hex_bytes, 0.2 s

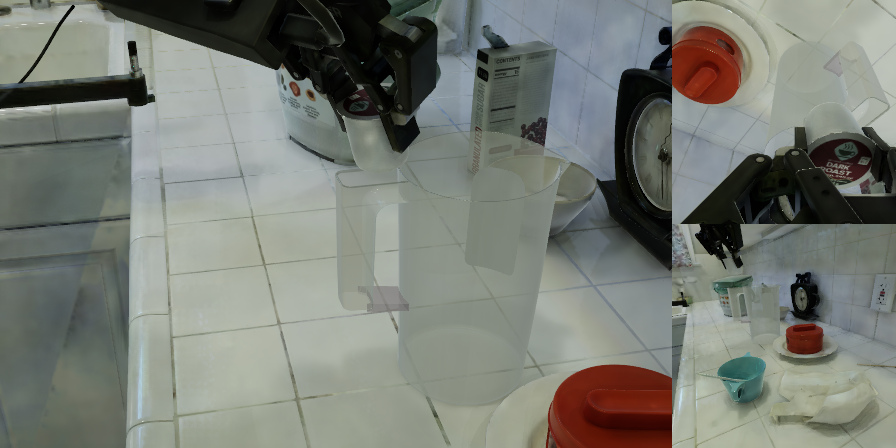R 28 217 523, 33 90 29, -71 3 71, 43. Camera 491, 0 49 87, 100 0 0

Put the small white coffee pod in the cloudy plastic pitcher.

6E47F68897FF7D080CF77
